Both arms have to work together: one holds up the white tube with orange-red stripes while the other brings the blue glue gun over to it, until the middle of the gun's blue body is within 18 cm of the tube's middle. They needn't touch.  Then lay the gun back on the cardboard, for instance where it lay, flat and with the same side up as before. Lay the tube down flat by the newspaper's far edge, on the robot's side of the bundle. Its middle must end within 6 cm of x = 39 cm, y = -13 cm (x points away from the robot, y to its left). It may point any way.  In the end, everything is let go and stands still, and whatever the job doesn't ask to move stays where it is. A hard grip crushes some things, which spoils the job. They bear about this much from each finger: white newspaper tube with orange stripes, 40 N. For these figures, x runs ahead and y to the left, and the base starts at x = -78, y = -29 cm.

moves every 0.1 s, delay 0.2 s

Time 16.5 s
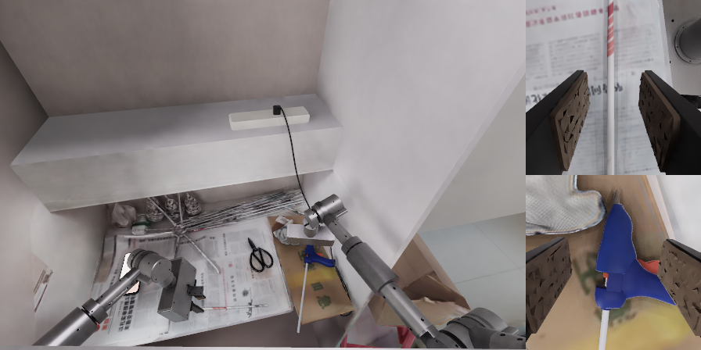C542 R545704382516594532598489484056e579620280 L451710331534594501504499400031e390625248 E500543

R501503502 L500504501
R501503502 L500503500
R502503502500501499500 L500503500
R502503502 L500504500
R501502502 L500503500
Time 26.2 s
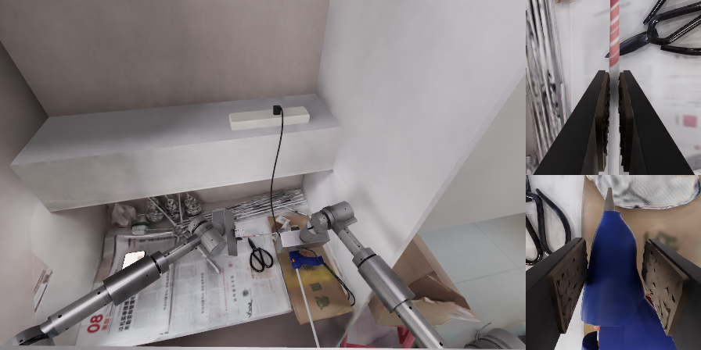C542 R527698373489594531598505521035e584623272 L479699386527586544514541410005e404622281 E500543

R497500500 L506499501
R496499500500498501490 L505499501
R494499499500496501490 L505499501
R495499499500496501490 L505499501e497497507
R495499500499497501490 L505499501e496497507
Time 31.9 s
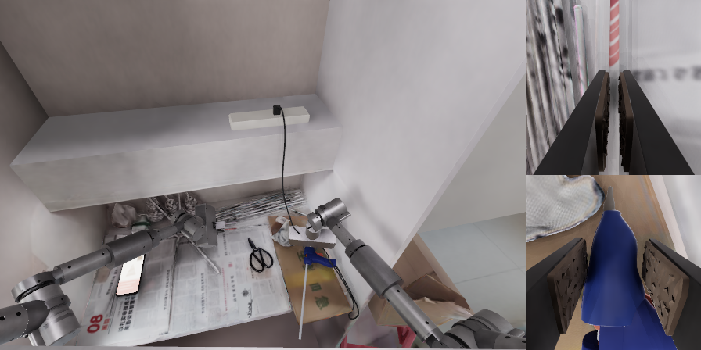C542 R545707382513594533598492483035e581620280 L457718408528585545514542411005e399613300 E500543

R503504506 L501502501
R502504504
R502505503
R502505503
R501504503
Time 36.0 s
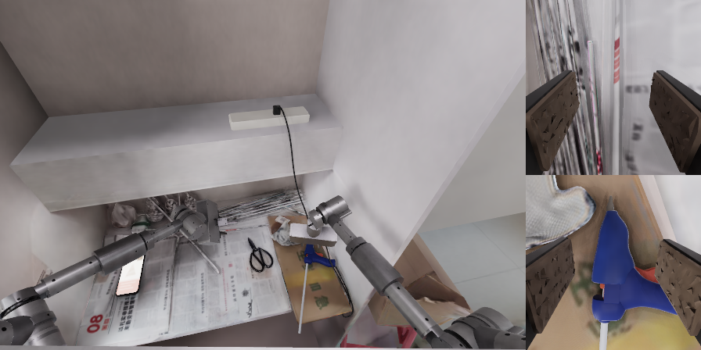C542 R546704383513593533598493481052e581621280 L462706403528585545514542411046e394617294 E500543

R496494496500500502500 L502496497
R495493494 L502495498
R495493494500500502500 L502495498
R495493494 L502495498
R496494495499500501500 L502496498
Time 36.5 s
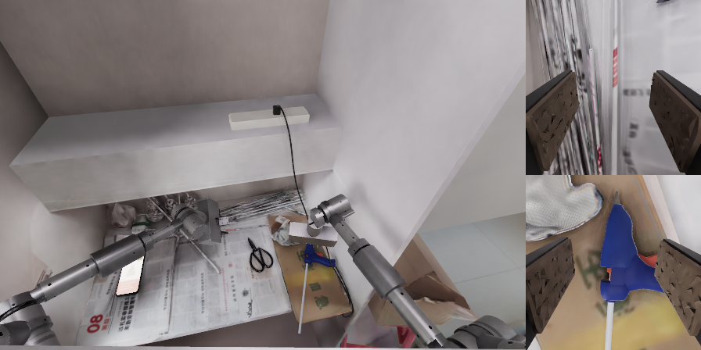C542 R544700380510594533598496481052e581621277 L463702401528585545514542411046e393617293 E500543

R496495495 L502496498
R497495496500500501500 L502497498
R497495496 L501497498
R498496497500500502500 L501497499
R497497497 L501498499
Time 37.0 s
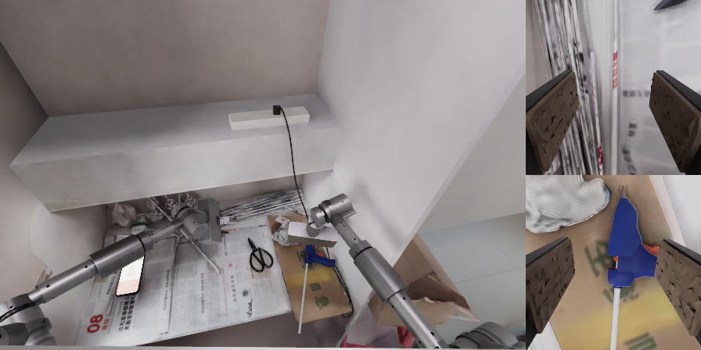C542 R542698378509594532598498481052e581622275 L464700400528585545514543411046e393617292 E500543

R498497497 L501498499
R499498499
R499498499
R498497498499500501500
R498497497
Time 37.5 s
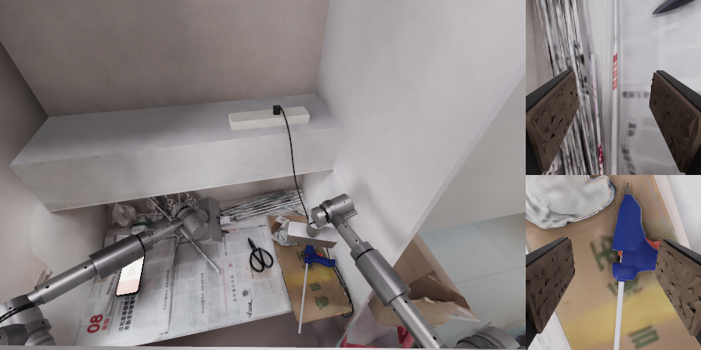C542 R541696377507594532598499481052e581622273 L464700400528585545514543411046e393618292 E500543

R498497497
R498497498e505501500
R498497498500500501500e505501501
R499497498
R499497498
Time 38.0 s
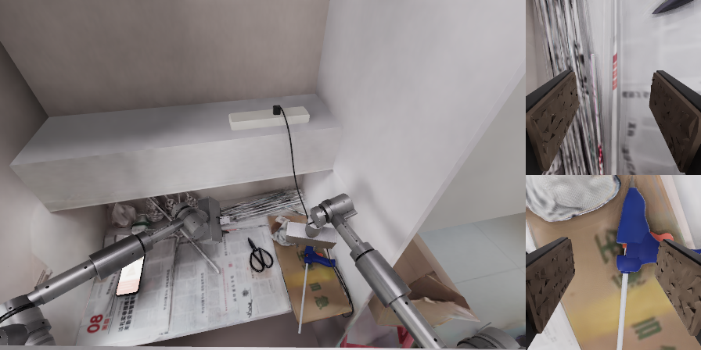C542 R538695375505595531598501482052e581622273 L464700400528585545514543411046e393618292 E500543

R498497498
R498498498500500501500
hold
hold
hold
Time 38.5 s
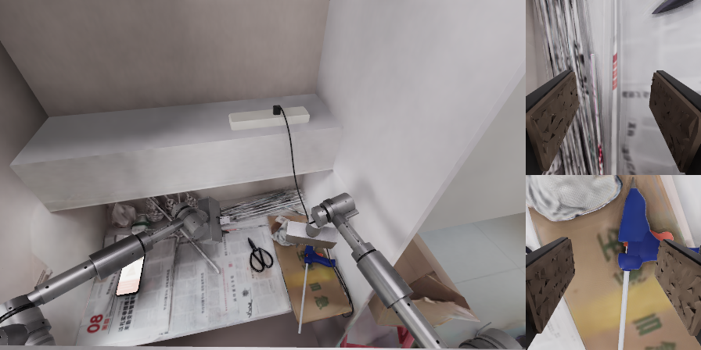C542 R539694374505595531598501481052e581623272 L464700400528585545514543411046e393618292 E500543

hold
hold
hold
hold
hold
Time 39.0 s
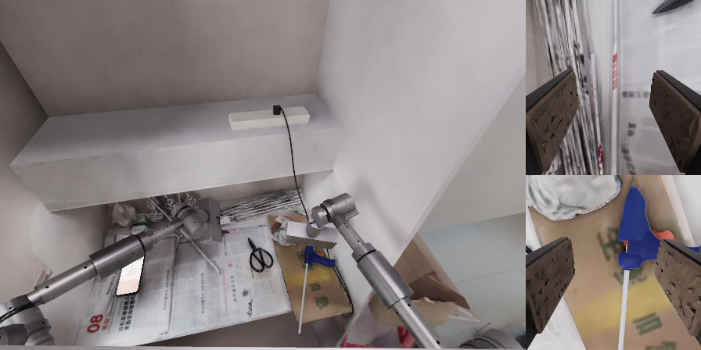C542 R539694374505595531598501481052e581623272 L464700400528585545514543411046e393618292 E500543

hold
hold
hold
hold
hold
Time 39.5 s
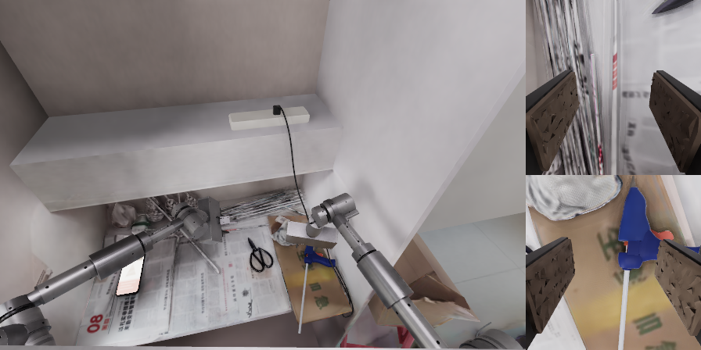C542 R539694374505595531598501481052e581623272 L464700400528585545514543411046e393618292 E500543

hold
hold
hold
hold
hold
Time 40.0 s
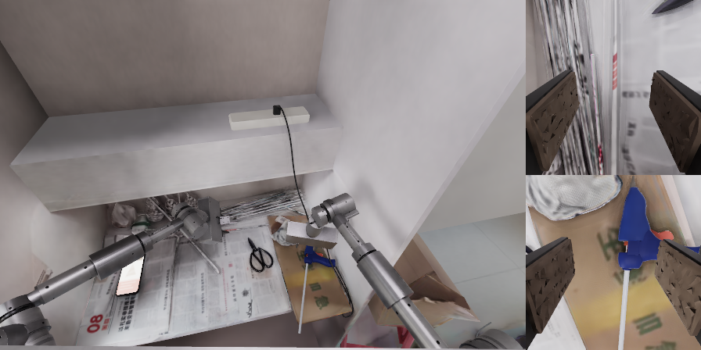C542 R539694374505595531598501481052e581623272 L464700400528585545514543411046e393618292 E500543

done
